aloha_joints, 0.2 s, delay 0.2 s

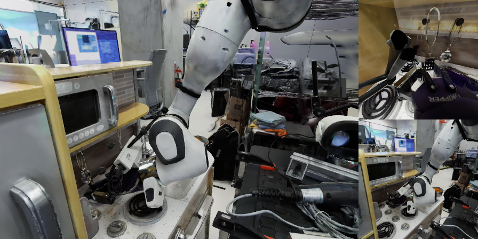R joints -16 66 21 -97 150 137 -8, 726 130 89, 86 40 -33, 42 -91 -1, 28. Camera 290 438 476, 42 -84 -34, -89 -45 0
[-0.275, 1.151, 0.361, -1.688, 2.613, 2.383, -0.141, 0.34]

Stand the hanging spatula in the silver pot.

[-0.339, 0.988, 0.360, -1.865, 2.624, 2.530, -0.133, 0.00]
